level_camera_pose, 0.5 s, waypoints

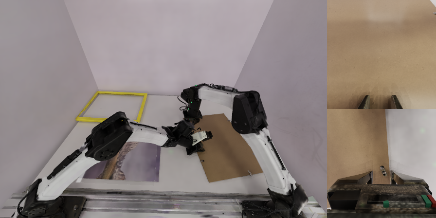R 174 560 502, 0 100 -1, -100 0 -6, 29. L 213 575 352, 82 57 5, 6 1 -100, 26. Camera 590, 1 66 76, 100 -1 0
R543640376500600499400500494029 L553644338582557505506501400026

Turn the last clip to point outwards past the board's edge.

R544647375500600497400500495018 L553644338582557505506501400025
